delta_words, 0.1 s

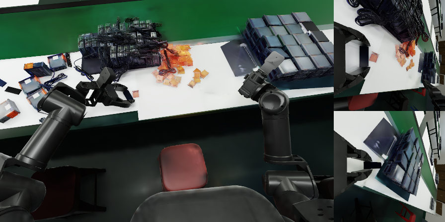R 416 682 464, 51 69 51, 71 0 -70, 28. L -172 727 420, 62 70 36, 51 0 -86, 72. Camera 734, 0 91 42, 100 0 0

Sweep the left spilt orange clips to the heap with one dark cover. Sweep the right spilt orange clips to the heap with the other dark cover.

R right 0 close 5 L right 11 away 8 cw 1 close 5
